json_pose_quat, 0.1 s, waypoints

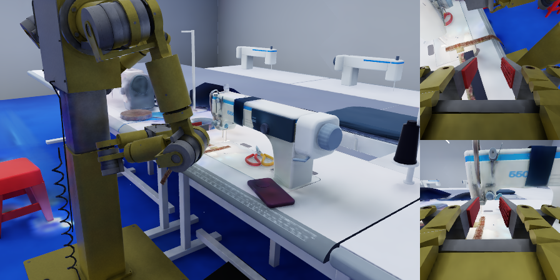R 350 -187 117, 100 -1 -1, -1 -100 0, 35. L 366 26 131, -21 -61 -77, -94 34 -1, 43. Camera -337 -1209 476, 55 77 -32, 82 -58 0
{"right": {"position": [0.350, -0.187, 0.117], "rotation": [0.003, 0.710, -0.002, 0.704], "gripper": 0.035}, "left": {"position": [0.366, 0.026, 0.131], "rotation": [0.277, 0.539, -0.770, 0.200], "gripper": 0.043}}

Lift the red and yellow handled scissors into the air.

{"right": {"position": [0.350, -0.169, 0.122], "rotation": [-0.005, 0.708, 0.000, 0.706], "gripper": 0.036}, "left": {"position": [0.367, 0.026, 0.131], "rotation": [0.276, 0.539, -0.770, 0.200]}}
